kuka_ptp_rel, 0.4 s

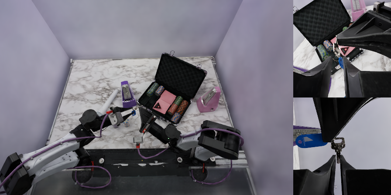R joints 66 82 12 83 11 -99, 204 -10 223, 57 80 21, -20 -12 97, 7. L joints -46 50 22 29 21 21, 201 34 222, 40 -92 -1, -86 -37 -36, 19. Camera -124 -47 905, 50 1 -86, -2 -100 -2

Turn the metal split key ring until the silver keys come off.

R: PTP_REL {A1 0.00, A2 0.00, A3 0.00, A4 -0.05, A5 0.05, A6 0.00}
R: GRIP(0.0)
L: PTP_REL {A1 3.41, A2 1.34, A3 0.72, A4 0.74, A5 3.39, A6 -16.24}
L: GRIP(5.5)
